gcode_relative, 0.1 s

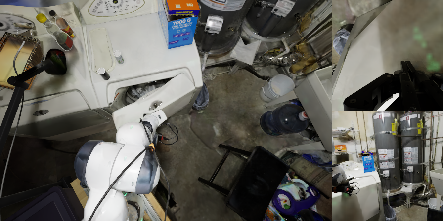R 399 339 -97, 29 25 -92, -64 77 1, 0. Camera 316 115 973, 14 19 -97, 80 -60 0

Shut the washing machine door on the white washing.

G91 G1 X2.3 Y10.8 Z0.1 A0.2 B-0.4 C0.7 S0.0
